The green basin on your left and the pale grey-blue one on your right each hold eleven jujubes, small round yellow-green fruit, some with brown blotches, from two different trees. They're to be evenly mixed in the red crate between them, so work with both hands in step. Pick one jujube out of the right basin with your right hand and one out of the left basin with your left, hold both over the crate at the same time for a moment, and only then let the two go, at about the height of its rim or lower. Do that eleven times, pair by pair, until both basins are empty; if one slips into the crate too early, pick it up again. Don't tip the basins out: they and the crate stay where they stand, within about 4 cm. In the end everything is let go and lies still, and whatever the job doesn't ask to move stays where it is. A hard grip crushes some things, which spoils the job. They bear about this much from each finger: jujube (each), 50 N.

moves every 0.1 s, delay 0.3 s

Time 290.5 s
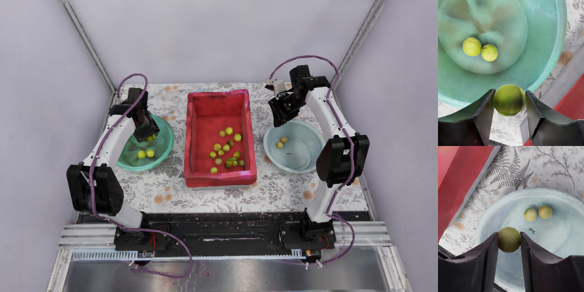C560 R554692393461588526578516561028 L432699380485589544584488552037

R475487498493515504490 L537464488507506493490
R469484500494515504490 L543464487508507493490
R465483502496515505490 L546463487509508492490
R464487502496515505490 L546466488509507492490
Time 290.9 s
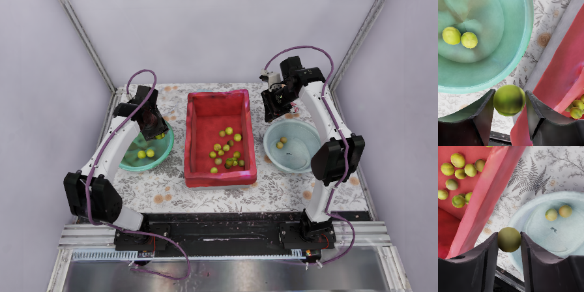C560 R545685392461588526584523549028 L443691378492587548588484544037

R465492501495515505490 L545469488509506492490
R465496503495516504490 L546474489509506493490
R464498504495516504490 L546476490509506493490
R465502504495516504490 L545480493511505493490
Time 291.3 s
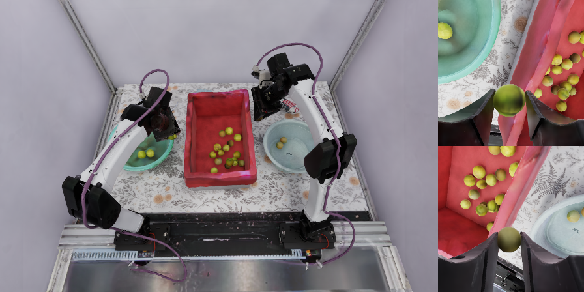C560 R534682391460588525588529539028 L457687374501585552592478533037

R465505505496516505490 L545483495512505492490
R467509507497516505490 L544490497512505492490
R467511510498516505490 L542499496511505492490
R468518511498515504490 L538507497510505492490
